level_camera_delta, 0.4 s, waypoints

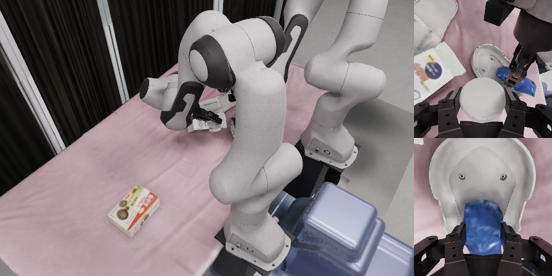R 179 1048 902, 14 90 -40, 94 1 34, 42. L 32 980 915, 69 69 23, 67 -49 -56, 51. Camera 1086, 1 76 64, 100 -1 0

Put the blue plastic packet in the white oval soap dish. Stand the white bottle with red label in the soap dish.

R499489501501500500519 L500500500500500500460
